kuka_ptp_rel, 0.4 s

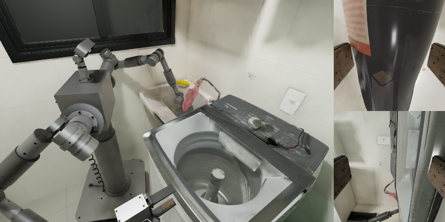R joints 41 -101 -53 -118 143 55 -10, 298 -523 115, 92 38 8, 7 3 -100, 78. L joints -30 102 -107 87 -1 10 -136, 581 313 -245, 25 9 -96, 94 23 27, 77. Camera 248 -797 645, 11 82 -56, 99 -14 0

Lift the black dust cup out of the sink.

L: PTP_REL {A1 -0.67, A2 2.35, A3 1.70, A4 0.81, A5 0.41, A6 2.47, A7 -14.77}
L: GRIP(73.2)
